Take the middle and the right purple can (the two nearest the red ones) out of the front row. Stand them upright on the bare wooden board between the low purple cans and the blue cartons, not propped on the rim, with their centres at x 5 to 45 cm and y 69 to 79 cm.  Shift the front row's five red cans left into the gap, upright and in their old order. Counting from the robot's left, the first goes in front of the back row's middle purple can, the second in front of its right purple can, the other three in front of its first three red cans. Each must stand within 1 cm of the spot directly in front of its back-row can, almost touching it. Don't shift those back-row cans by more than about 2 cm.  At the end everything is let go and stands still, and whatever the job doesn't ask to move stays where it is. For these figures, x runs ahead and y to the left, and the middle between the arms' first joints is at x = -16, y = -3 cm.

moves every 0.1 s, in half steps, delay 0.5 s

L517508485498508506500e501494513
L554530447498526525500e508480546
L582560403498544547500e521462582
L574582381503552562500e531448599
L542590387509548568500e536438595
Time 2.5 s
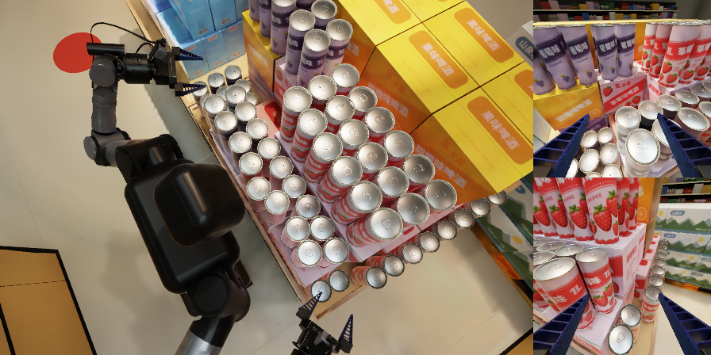C573 R550730226556525579582500443104e449684167 L446700402596522516516499401103e362726351

L512578415513536561500e536440578
L497552450513522539500e525458547
L496522481506510516500e511484519
L499504497
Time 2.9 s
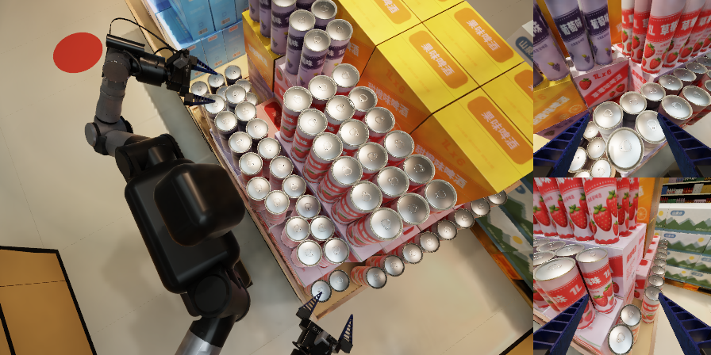C573 R550730226556525579582500443104e449684167 L459711385586550491491499400103e365720361

hold
hold
hold
hold
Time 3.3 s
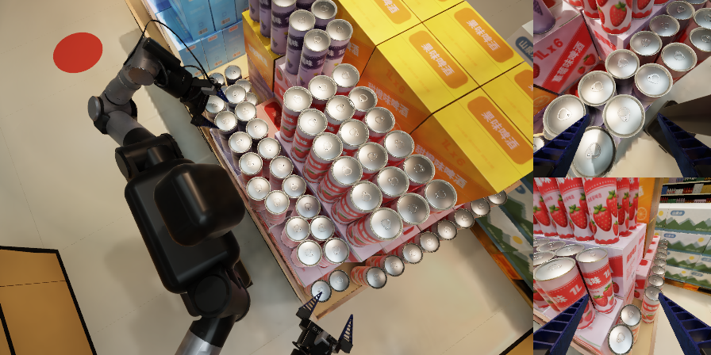C573 R550730226556525579582500443104e449684167 L460723374565574482474500404103e370712373

L501512498501500506487
L501524498502500511487
L502530497503500514492
L501530498503500514500e491460503
L502530497502502511500e487464499
L502530497502500508500
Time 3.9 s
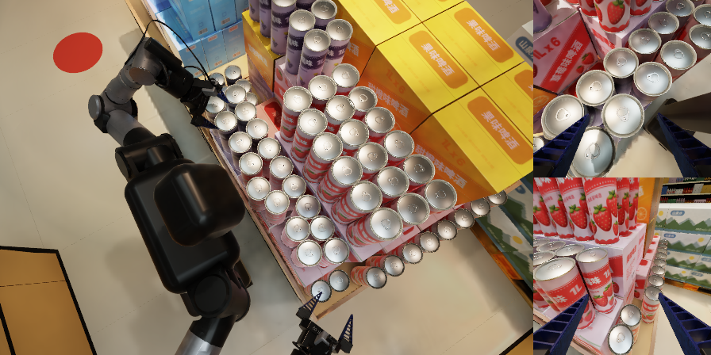C573 R550730226556525579582500443104e449684167 L460723374564575483474500404099e370710374

L505530496
L506528494
L506528494
L506528494
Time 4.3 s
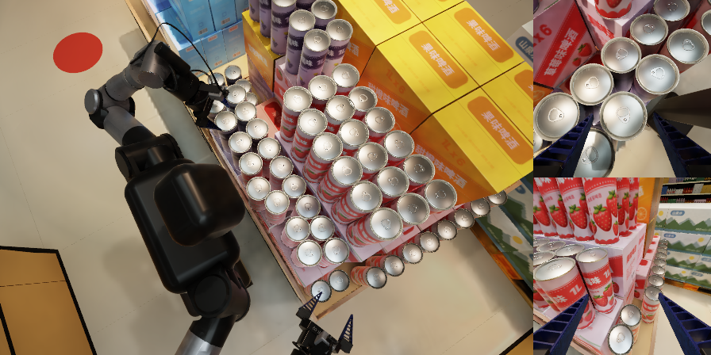C573 R550730226556525579582500443104e449684167 L461729374558580484474500404091e370706375

L503518495499502502474
L500508496500502500474
L500502500500500500485
L500502500500500500489
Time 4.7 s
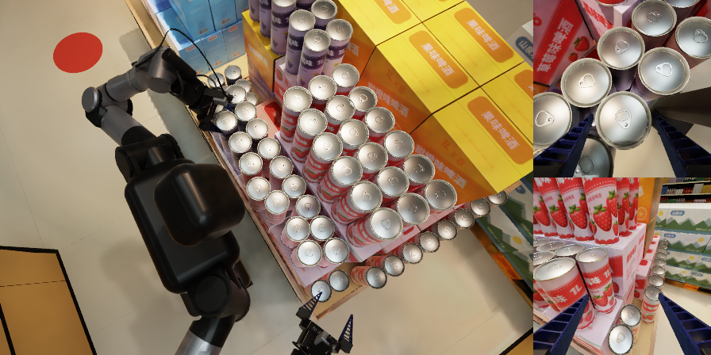C573 R550730226556525579582500443104e449684167 L462734373556581485474500403091e369706374

L498502499500500500489
L498502499500500500489
L495490497
L492480495
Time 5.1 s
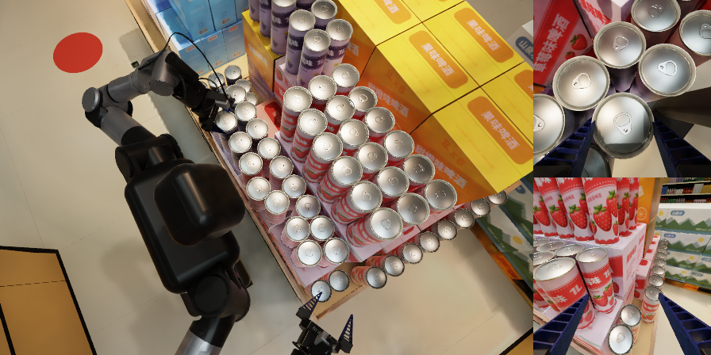C573 R550730226556525579582500443104e449684167 L463736373556581484474500404078e369706374

L486480489
L483484489
L478490486
L479492489
L479494489e480500475
L480494487e477496473
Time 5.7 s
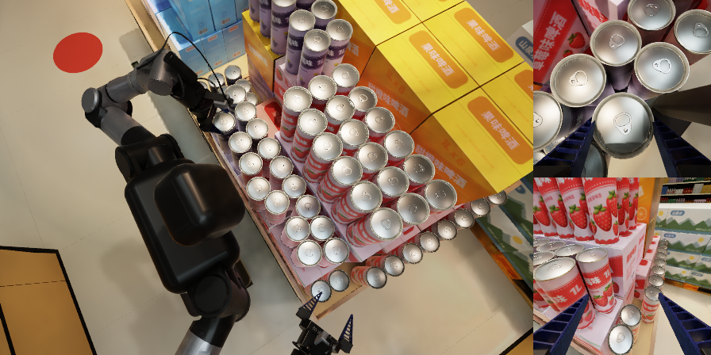C573 R550730226556525579582500443104e449684167 L461735372555582484473499404078e368707373

L478494490
L477494492
L476494496501498498490
L477494499501496498490e477494466
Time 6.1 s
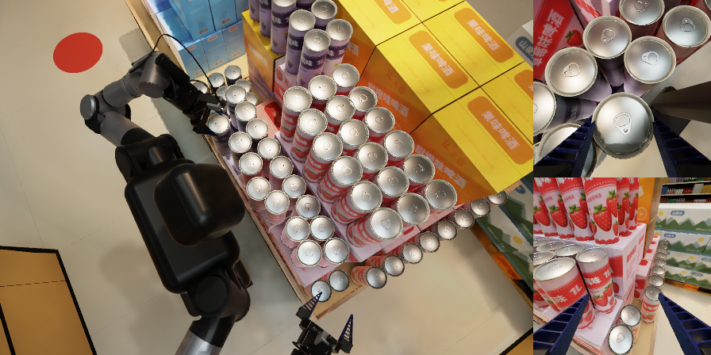C573 R550730226556525579582500443104e449684167 L455734369555582484473499404078e365709369

L473494504e473488461
L474494507499494497490
L476494511499492497490
L476494511501494498490
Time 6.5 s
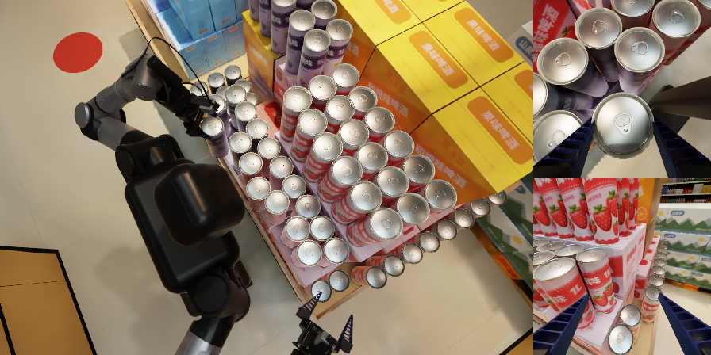C573 R550730226556525579582500443104e449684167 L450734367555582484474499404078e361710364

L475494513501494498490e477484461
L477494514499494497490e475476458
L475494517499492497490
L477494516499492497490
